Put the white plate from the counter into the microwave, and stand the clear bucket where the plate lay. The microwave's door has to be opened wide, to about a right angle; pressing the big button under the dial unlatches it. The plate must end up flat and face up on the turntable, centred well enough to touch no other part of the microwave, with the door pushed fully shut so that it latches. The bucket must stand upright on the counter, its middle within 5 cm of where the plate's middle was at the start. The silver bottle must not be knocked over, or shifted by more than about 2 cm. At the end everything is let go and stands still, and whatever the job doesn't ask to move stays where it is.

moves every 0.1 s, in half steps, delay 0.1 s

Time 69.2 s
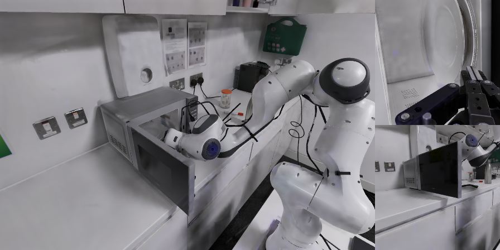C530 R473624423448546572526589461000e612545383

R566370439460512475500
R571366442460512475500
R571364444458510473500
R571366444458510473500
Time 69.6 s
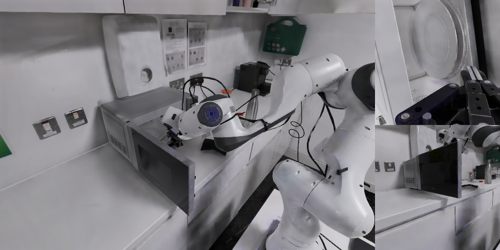C530 R480606412461566564532575442000e623546378

R571366444458510471500
R569368442456510472500
R549404459469506478500
R529440478480500485500
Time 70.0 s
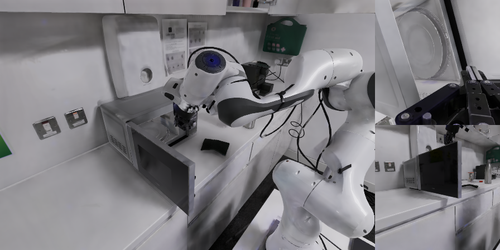C530 R489588404473582551535558426000e627548378

R518474496490498489500
R514490502495498491500
R513494504495498493500
R513492504495498493500
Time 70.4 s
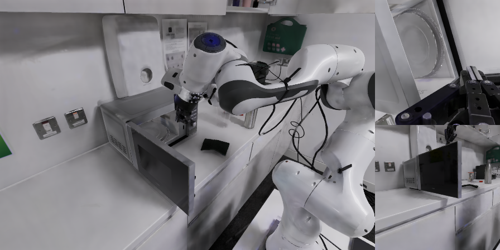C530 R490586402475583549536555425000e626548379

R509490505495498495500
R507492505
R502496502
hold
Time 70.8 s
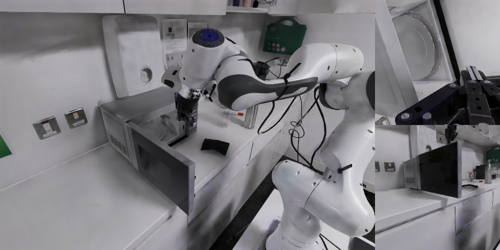C530 R491585403477585547538553424000e625548379

hold
hold
hold
hold
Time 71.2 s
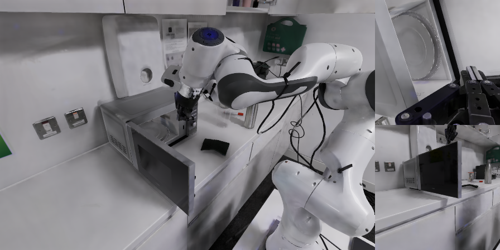C530 R491585403476585547538553424000e625548380

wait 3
R483504476
R465504452
R448504432
R452502446
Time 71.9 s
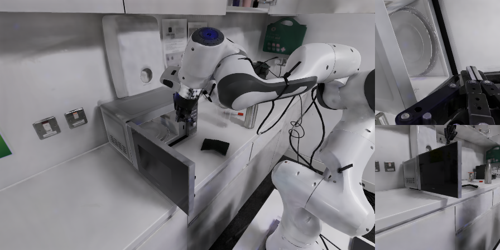C530 R489586398475586545540552424000e623548380

R446496445504506499500
R440492444504506501500
R433490434504506501500
R443490449504506501500
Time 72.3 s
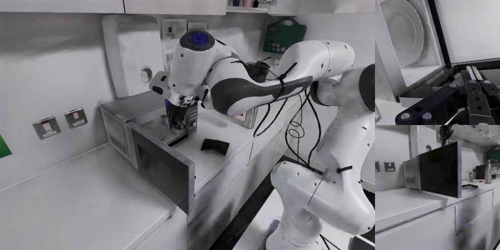C530 R482586388476586545541551424000e616544379

R438490446504508503500
R434490444503508504500
R429492435503506504500
R439492450503506504500
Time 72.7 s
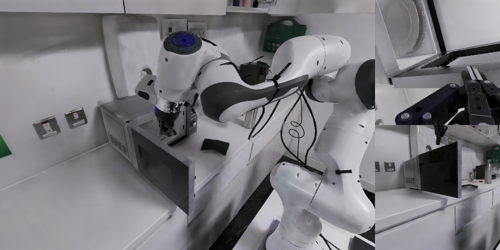C530 R476586379476586545541551424000e608540375

R437504450503506504500
R435516448503506504500
R444516461503506504500
R461542477502506502500
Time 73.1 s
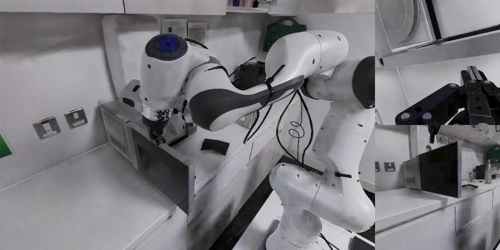C530 R469588370476585546541552425000e602537370

R473564492500506502500
R504564512501506504500
R530558526499504504500
R554536541501504506500
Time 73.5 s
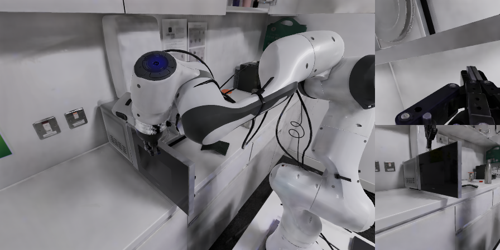C530 R469596369479586547540551424000e600537369

R570518555501502508500
R565506550501500510500
R574500555501500508500
R579500560503500508500
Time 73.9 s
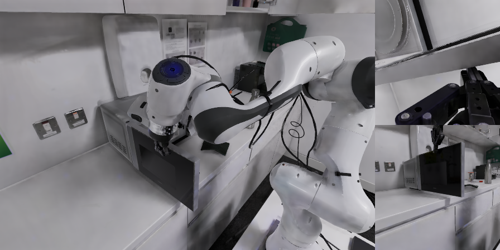C530 R477598376478586545539550423000e608540375

R581498564505500505500
R582498570507500505500
R583498574507498505500
R581498578507498505500
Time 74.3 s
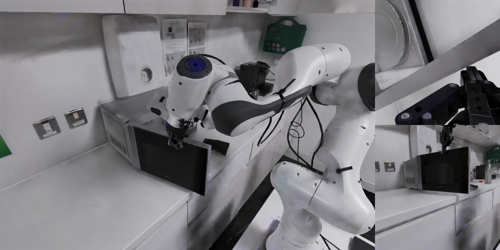C530 R487598384478587545538550422000e619546380

R562498558507498505500
R557496563506498503500
R552496570508498503500
R554496584508500503500
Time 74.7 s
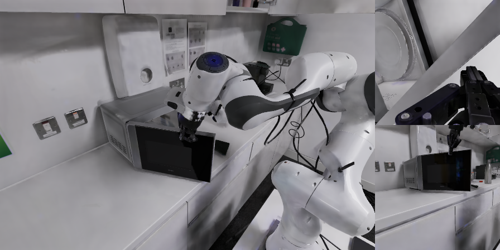C530 R496598393477587544539549422000e629553384

R542498569508500503500
R540500575508500503500
R537500582508500503500
R541498591508500503500
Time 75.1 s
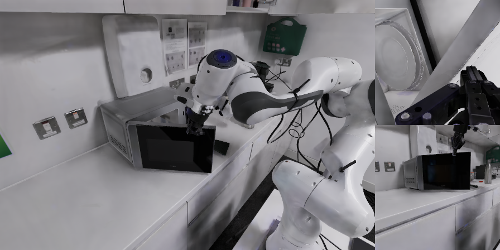C530 R502598403477587545538550422000e635558385

R532498576506500503500
R529498581506500503500
R524496586506498503500
R521494598508500503500
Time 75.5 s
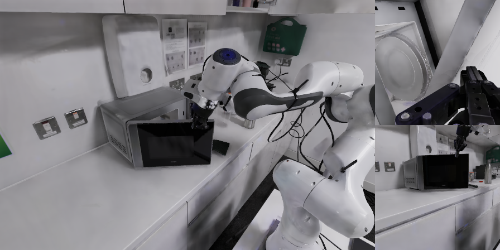C530 R507599413477587544538550422000e639562385

R513490581506500503500
R508488586506500503500
R500486591509498505500
R498486605509500505500
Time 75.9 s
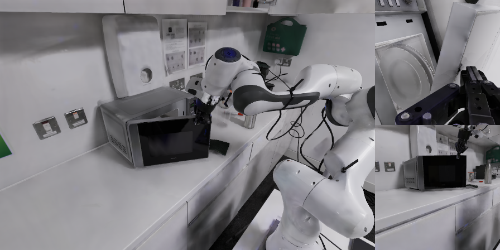C530 R509600424478587544539549422000e641564387

R496486587509500505500
R494484592509500505500
R490482594509498505500
R488482605508498503500
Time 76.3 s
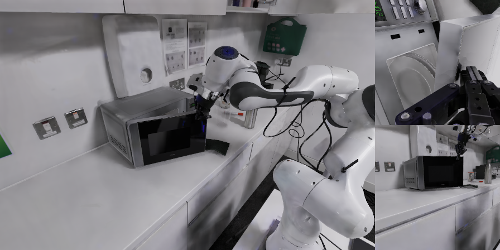C530 R510600436477587544538550422000e641566388

R481482612508500503500
R475482614508500503500
R472480607508500503500
R468478605510500501500
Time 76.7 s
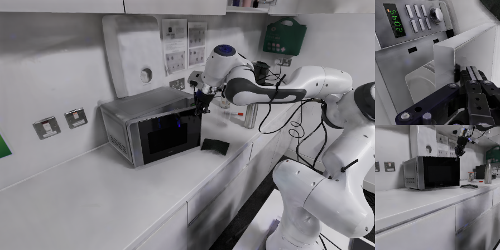C530 R509601450476587543538549422000e638567391

R465476602510500501500
R471474583512500500500
R467474571512502500500
R464474563512502500500
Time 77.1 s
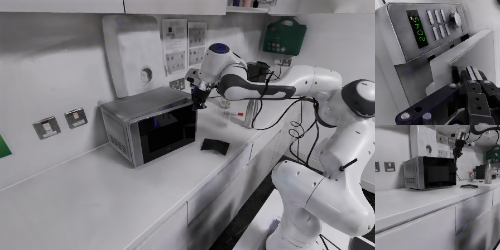C530 R506601459476587542539548421000e633567395

R470474550512502500500
R468474549512502500500
R470474548512502500500
R470474548512502500500
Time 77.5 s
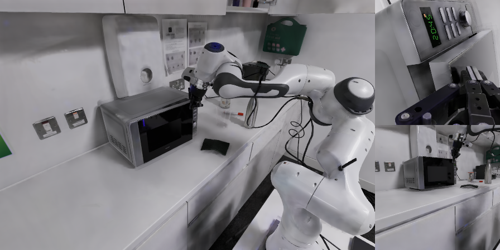C530 R503601463477588542538548421000e630566397

R476476544512500502500
R476476544512500502500
R474476544512500502500
R470476548512500502500
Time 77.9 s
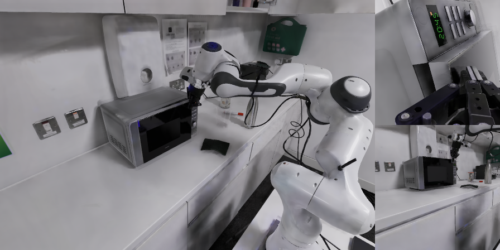C530 R501601464477588542539548421000e627565398

R468476551512502502500
R466476551512502502500
R470476548513502504500
R474476544513500504500
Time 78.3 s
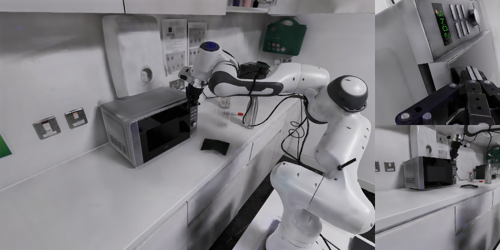C530 R500601466478588542539548421000e626565399

R477476541513500504500
R479476539513500504500
R481476537513500504500
R481476537513500504500
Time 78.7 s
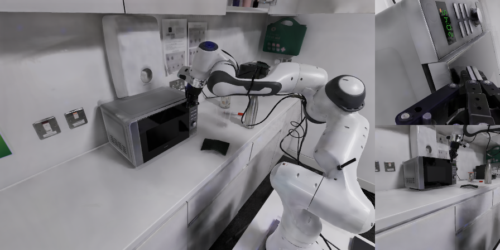C530 R499601467477588542539548421000e625565399

R483476537515500504500
R482476535515500504500
R482476535515500504500
R482476535515500504500
R482476535513500504500
R482476535513500504500
R482476535515500504500
R482476535513500504500
R482476535513500504500
R500500500500500500500
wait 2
R497494506
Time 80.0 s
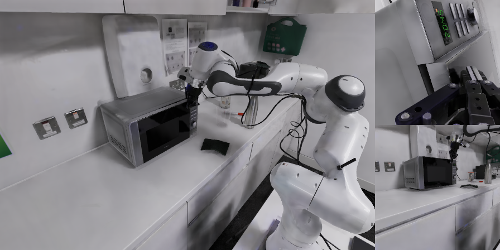C530 R500602466479589540539546420000e625565399

R495490509
R495490511e500500500
R497488510517498510500
R499486510530498516500e545500474
R499484510544498524500e564504465
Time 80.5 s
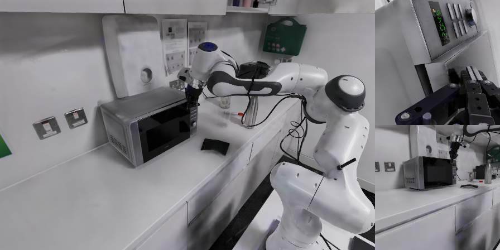C530 R500603466478588543540548422000e627565398

R503482510550498530500
R505480507553498531500
R509478505553496531500
R507476507550496530500
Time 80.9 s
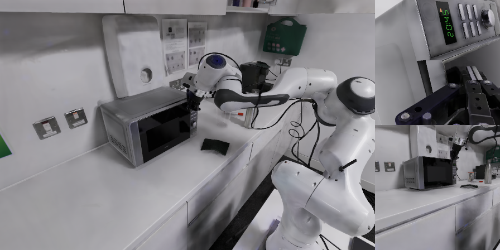C530 R500603466468573561535568436000e634566394

R507474507546496528500
R498474514533498522500
R491474521522498517500
R485474526514500512500
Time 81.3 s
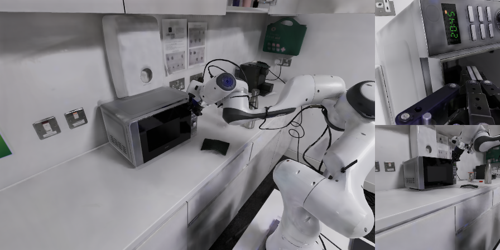C530 R501603466462559571529580448000e640568391

R480472531512500511500
R478472533509500509500
R475472536509500509500
R473472538509500509500
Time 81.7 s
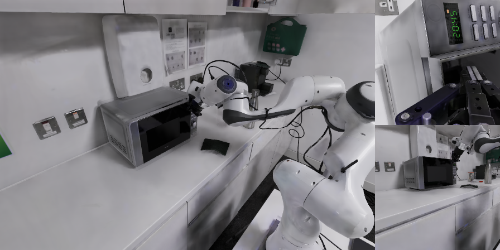C530 R500603466461559571529581449000e640568391

R475472536509500509500
R478472533509500509500
R482472529509500509500
R483472526509500507500
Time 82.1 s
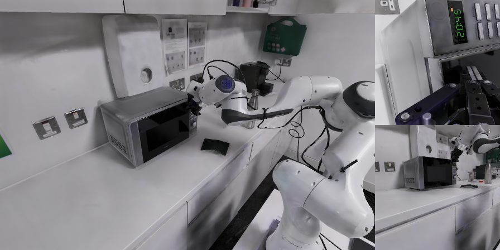C530 R499603468461558571529581449000e639568393

R485472524509500507500
R485472524509500507500
R485472524509500507500
R485472524509500507500
R485472524509500507500
R485472524509500507500
R485472524509500507500
R485472524509500507500
R487472524509500507500
R487472524509500507500
R483472526509500507500
R480472531509500507500
R480472531509500507500
R480472529509500507500
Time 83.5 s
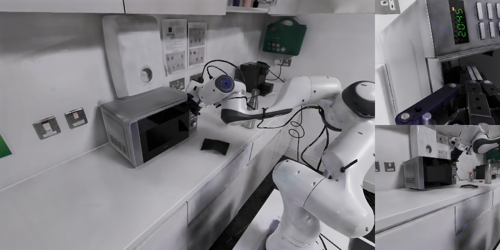C530 R498603468461558571528581449000e638569393

R483472526509500507500
R485472524509500507500
R487472522509500507500
R487472522509500507500
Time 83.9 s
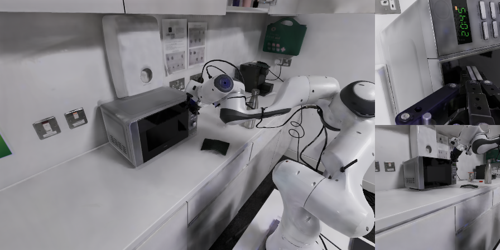C530 R498603469461558571528581449000e638569394

R487472522509500507500
R487472522509500507500
R487472522509500507500
R487472522509500507500
R487472522509500507500
R487472522509500507500
R487472522509500507500
R487472522509500507500
R508462503503504504500
R532452486496506501500
R541448476494508499500
R565454475487512494540
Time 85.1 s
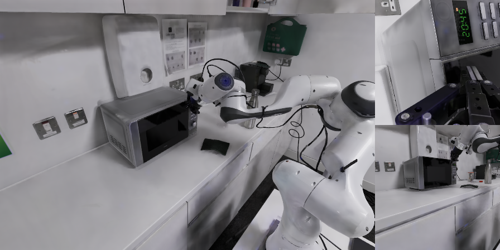C530 R500600468462560570526580446000e639568392

R580468479481516491540
R589488502475520491540
R588500524473522492533
R569502533477518495524
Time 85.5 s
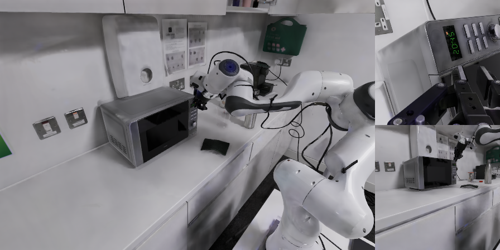C530 R511598468471570565524571434029e642567388

R564504544477520495515
R563508550473522498506
R555508547477520497500
R558506553475520497500
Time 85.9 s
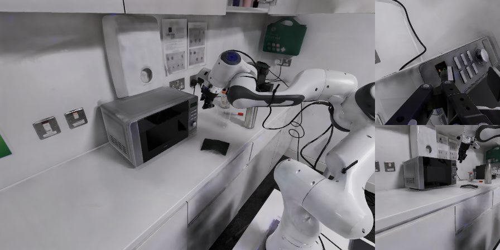C530 R521601474479579558517561423044e642567388

R558508557473522496500
R549504550477520495500
R552502556475522495500
R556502559475524493500
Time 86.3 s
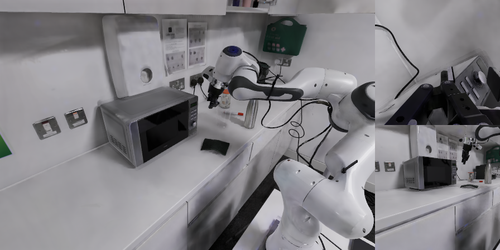C530 R530604481486586548509550414044e641568389

R550500554477520493500
R554498559477522493500
R561498560475524493500
R554496555479522493500
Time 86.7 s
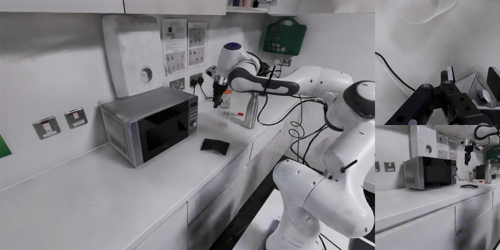C530 R539608488492593537501537407044e638568393

R558496559477524493500
R558496559477522493500
R556496555479522493500
R547498550485516494500
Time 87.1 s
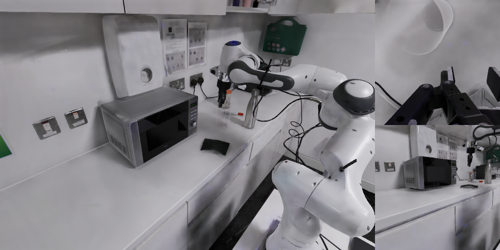C530 R547611495497597525491524403044e634569396

R538498541491512493500
R531498534495508495500
R528498529497506494500
R525496523497506496500
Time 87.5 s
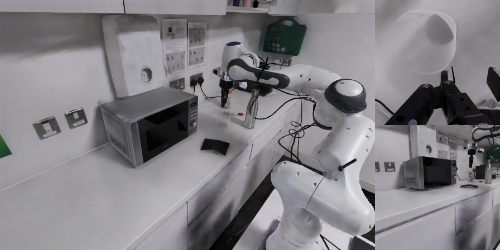C530 R551614500499598520488520403044e631569399

R523494519499504496500
R521494517
R519494518499504496500
R519496520
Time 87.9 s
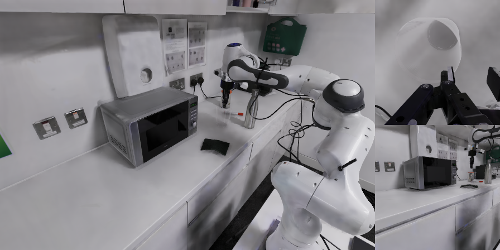C530 R553616502499598519487519403044e631570400

R517494518
R514490514
R510486513
R510484511
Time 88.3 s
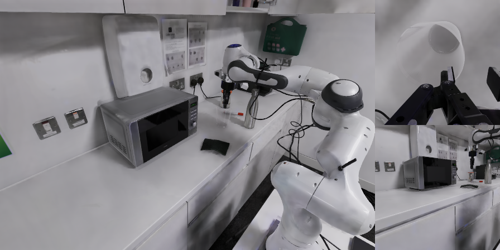C530 R554617503500598519486519403044e630570400

R507484509
R509486509
R509488507
R507490505
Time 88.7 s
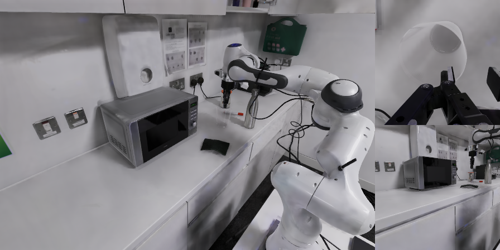C530 R555616504500598519486519403044e630570400

R504492503
R502496500
hold
hold
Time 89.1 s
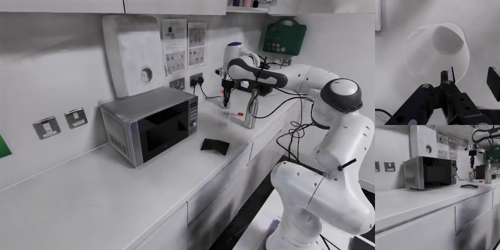C530 R555614504501598520486520403044e629569400

hold
hold
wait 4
R500524502488500502500
R500544502478500501500
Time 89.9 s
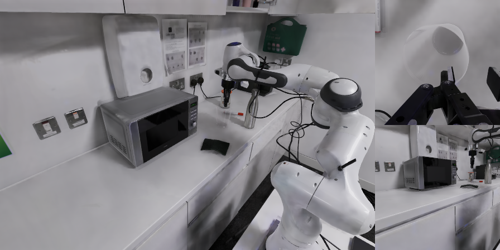C530 R556615504502598518486518403044e628569401

R501544506478500503500
R493544509484500502500
R491540509490500503500
R491538507495500505500
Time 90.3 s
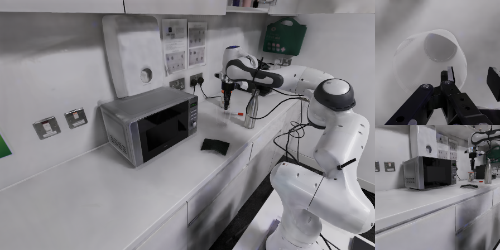C530 R557621504503599510485511402044e626571403

R493530505495500505500
R493528505497500504500
R491526507
R491528507
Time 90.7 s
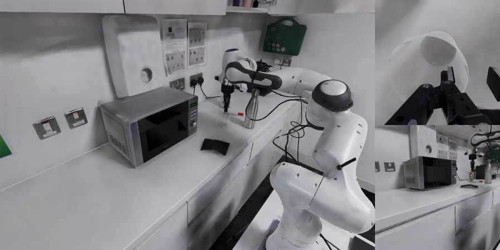C530 R557625504503600508485509402044e626572404

R489528508
R489530508
R489530510
R487524510503498506500
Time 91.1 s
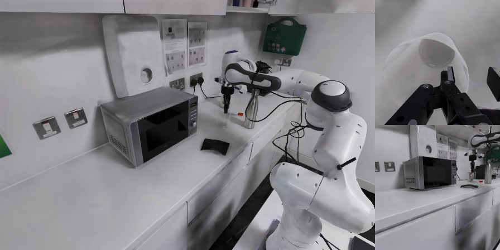C530 R557627504503600507485507401044e626573404

R487520510503498506500
R487516510505498505500
R487514510504498503500
R487512510504498503500
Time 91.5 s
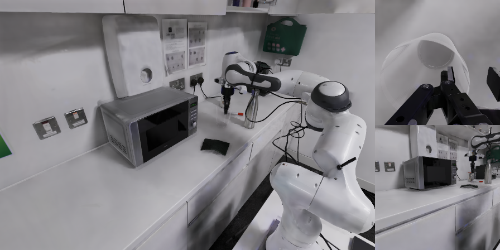C530 R557628504502600506485507401044e626574405

R487512510504498503500
R491512509
R495510507
R497504504
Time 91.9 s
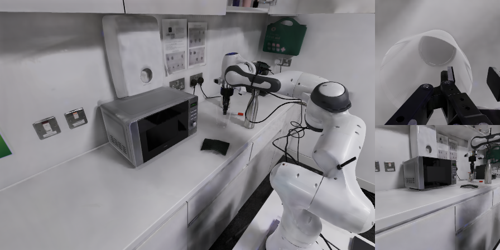C530 R556630505501600508485508401044e626575405

hold
R498496498
R500494498
R500496498
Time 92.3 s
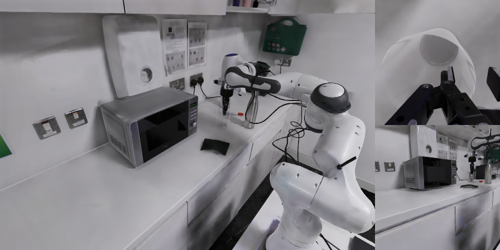C530 R555630505501600508486508401044e627575405

hold
hold
R504500497
R504500497
R504500497
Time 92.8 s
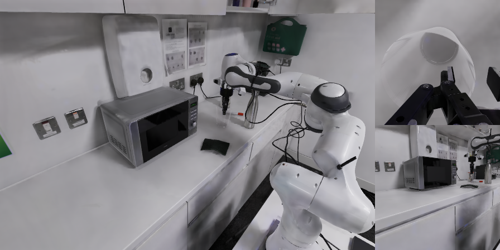C530 R555630505501600508486508401044e627575405

R504500497
R504500497500500500460
R504500497500500500460
R504500497500500500460
